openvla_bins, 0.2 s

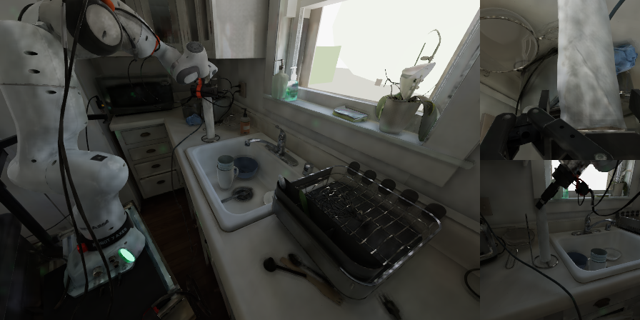R -202 -373 1021, -5 26 97, -100 6 -7, 82. Camera 501, 0 -84 -54

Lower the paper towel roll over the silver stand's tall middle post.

129 126 104 128 128 128 255
